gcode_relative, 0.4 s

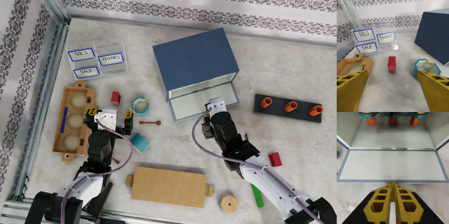R 415 -32 55, 65 28 -71, 40 -92 0, 4. L 384 298 78, 93 7 -37, 5 -100 -7, 93. Camera 188 83 946, 24 3 -97, 13 -99 0

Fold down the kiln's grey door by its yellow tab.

T1 G91 G1 X1.1 Y0.6 Z1.6 A0.0 B0.1 C0.0 S3.6
